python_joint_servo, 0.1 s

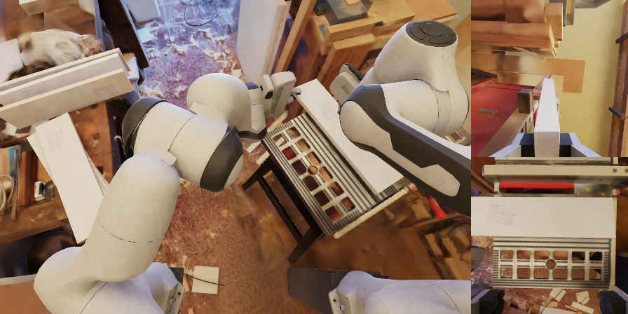R joints 7 -22 6 -146 2 123 113, 400 -215 266, -1 0 -100, -84 -55 1, 77. L joints -30 54 5 -91 -125 117 99, 634 -128 50, 28 -95 -13, 11 -10 99, 15. Camera 72 62 852, 37 2 -93, 4 -100 0
right.servo_j([0.124, -0.388, 0.097, -2.541, 0.042, 2.151, 1.966])
right.gripper.move(0.077)
left.servo_j([-0.521, 0.938, 0.093, -1.588, -2.182, 2.046, 1.734])
left.gripper.move(0.015)

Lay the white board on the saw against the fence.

right.gripper.move(0.078)
left.servo_j([-0.538, 1.038, 0.063, -1.416, -2.207, 2.135, 1.692])
left.gripper.move(0.000)
